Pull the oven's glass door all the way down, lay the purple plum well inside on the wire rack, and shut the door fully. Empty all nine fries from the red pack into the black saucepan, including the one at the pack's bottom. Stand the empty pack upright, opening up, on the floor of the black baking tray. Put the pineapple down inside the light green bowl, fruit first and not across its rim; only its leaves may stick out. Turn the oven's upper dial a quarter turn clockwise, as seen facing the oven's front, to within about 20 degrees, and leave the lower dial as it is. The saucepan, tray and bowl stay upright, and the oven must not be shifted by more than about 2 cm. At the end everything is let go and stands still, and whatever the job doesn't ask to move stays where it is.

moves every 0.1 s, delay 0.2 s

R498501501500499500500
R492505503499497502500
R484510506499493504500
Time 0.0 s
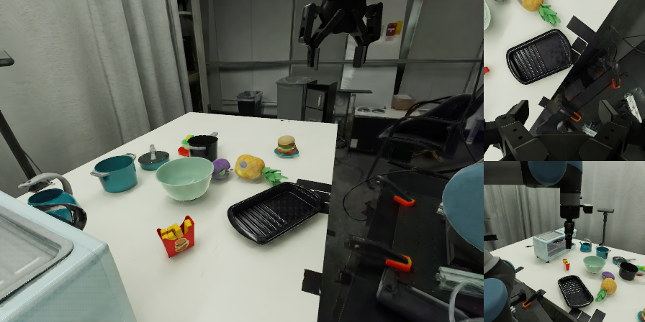C528 R543516370501600497598500520085

R475516509498489506500
R467522511497485508500
R460528511496481510500
R455533510497478512500
R451537509498476514500
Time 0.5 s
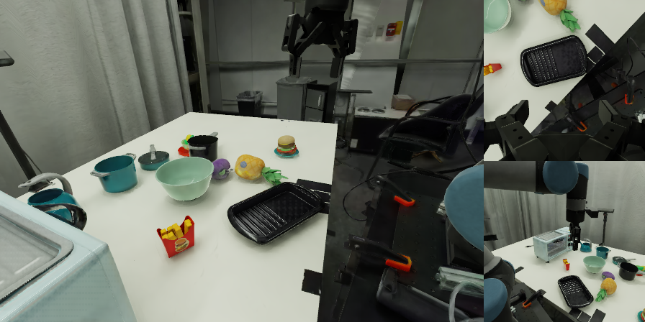C528 R532521374492600494593509535085

R447540508498474516500
R445542505499472517500
R444544501500470518500
R445546496501470520500
R447546492502469521500
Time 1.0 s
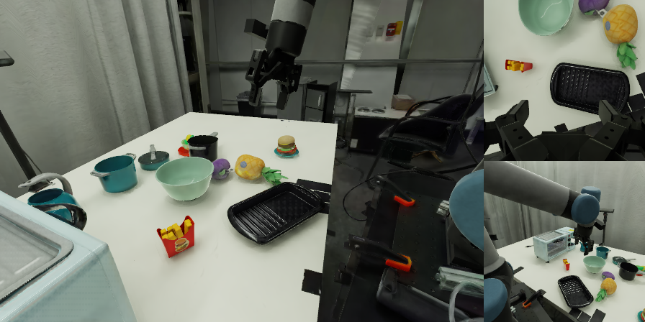C528 R508538379472595486567530568085

R450546487503469522500
R453544482505470523500
R458543478505471524500
R463540474506473524500
R469537472507474523500
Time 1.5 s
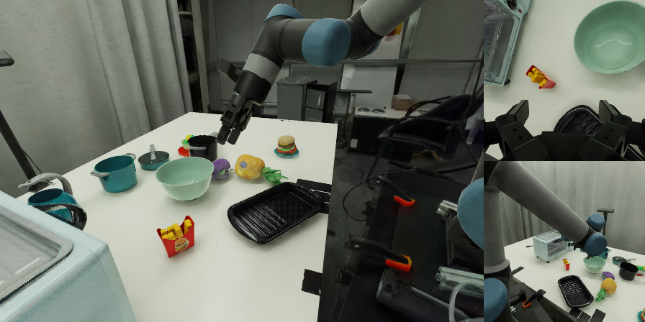C528 R484557375450582472514539591085

R474533469507476523500
R479530469507478522500
R484526468507480521500
R488523469507482520500
R492519471506485518500
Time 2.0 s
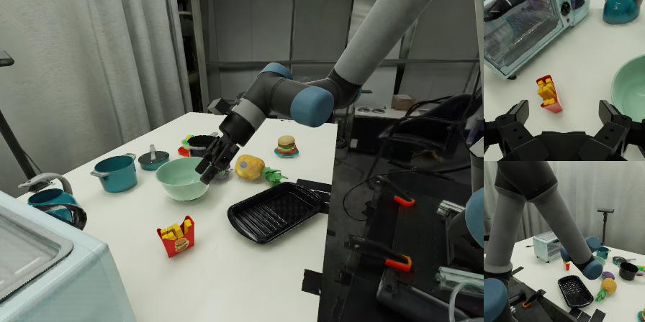C528 R471572363436565459466524591085

R495515475505488516500
R497512479504491512500
R499509483503493509500
R500506488502495505500
R501503493501498502500
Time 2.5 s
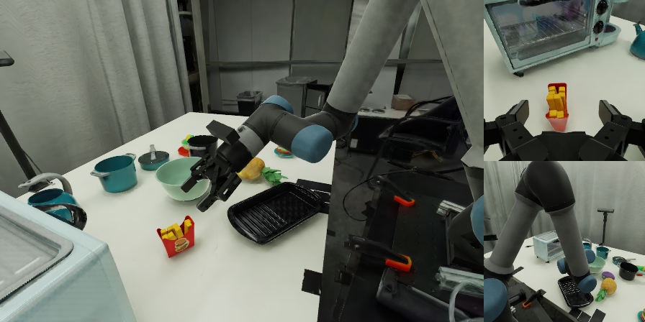C528 R467579353430552451444503583085

R501502496
R501502497
R502503497
R502503497
R501502498
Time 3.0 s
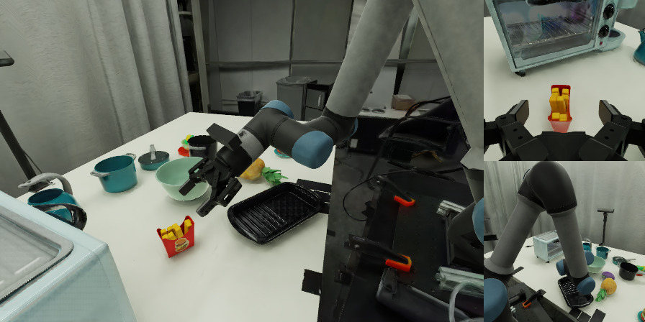C528 R467579351429550450442499581085

hold
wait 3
R499505498499500500495
R497511496499500500495
R497511496
R496511497500500500495
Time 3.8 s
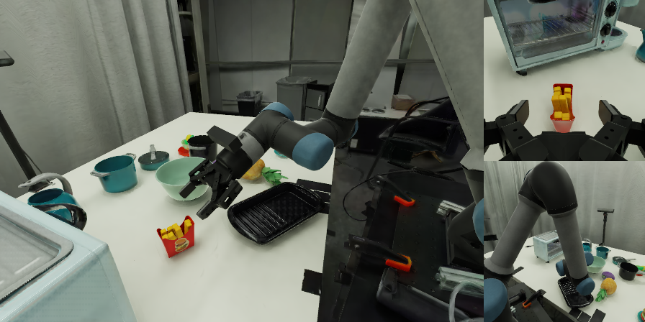C528 R467581350430550450442500581082

R496512498501500500495
R496510498
R496510498500500500495
R496511498500500500495
R496510499
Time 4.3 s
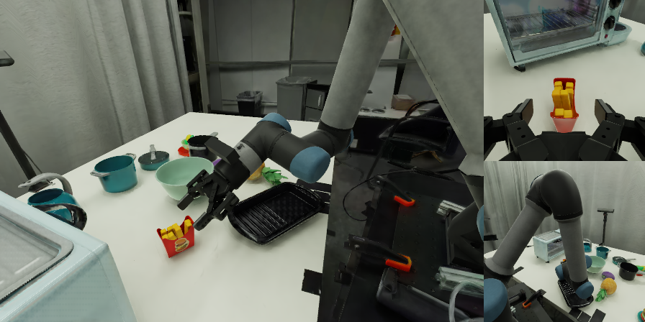C528 R465586349430550450442500581075

R496509499500500500495
R495511498500500500495
R496510498
R496510498
R496511499
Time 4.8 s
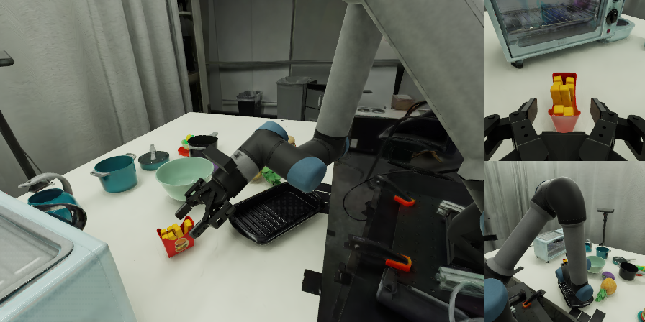C528 R464591347430550449442501581065

R496510499
R496510499500500500490
R495512498500500500490
R496511498500500500491
R497507499
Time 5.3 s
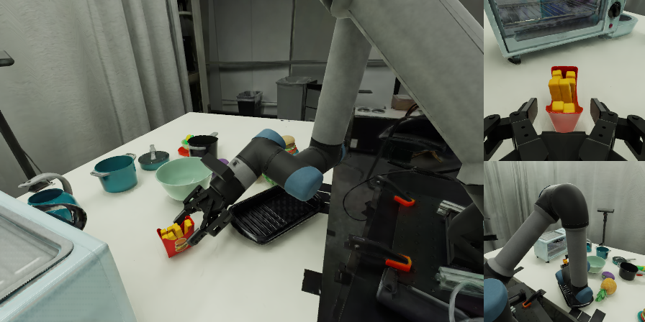C528 R462596346430550449442501581060

R498504500
R498504500
R499502501
R499500501501500500460
R499500501501500500460
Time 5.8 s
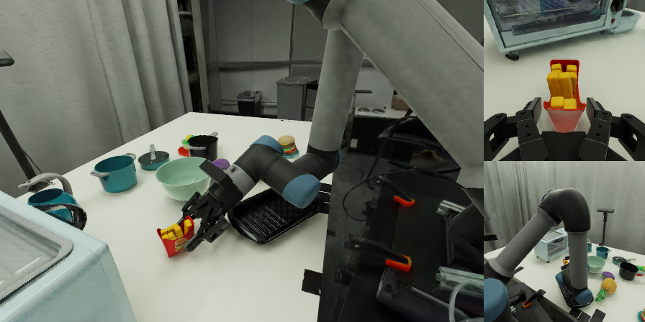C528 R461599346430550449442501581056

R499500501501501500460
R499499502500501500461
R499499501500500500471
R500500500500500500471
R500499501501500501471
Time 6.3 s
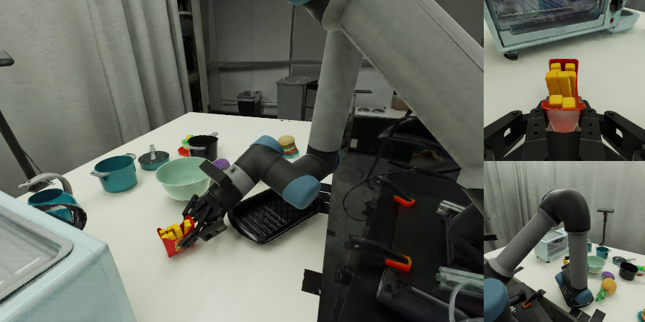C528 R461599346430550450442501582029

hold
hold
hold
hold
R500497500
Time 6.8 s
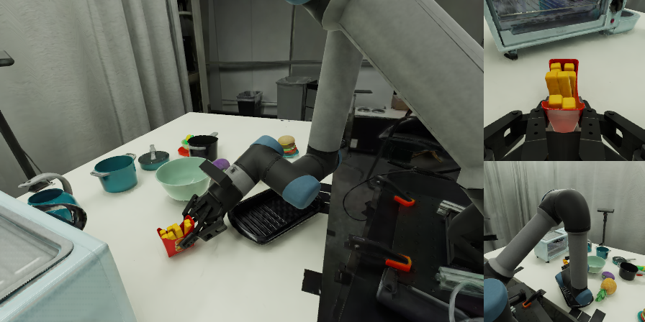C528 R461599346429550450442500581029

R500494500
R500486500
R500481500
R500468500
R500460500
R501450511506500496490
R501447521513501492490
